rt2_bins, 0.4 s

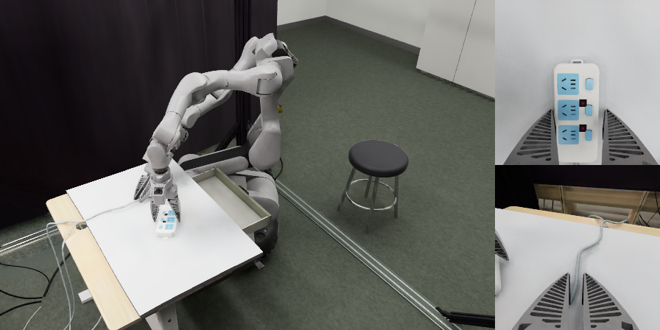R 325 401 17, 50 64 -59, 79 -61 0, 22. L 191 545 21, 0 0 -100, 100 -5 0, 87. Base. Camera -52 1885 1187, -5 -82 -56, -100 6 0

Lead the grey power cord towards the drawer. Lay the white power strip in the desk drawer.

0 130 127 128 128 128 128 230 126 129 132 129 129 127 123 128 128 128
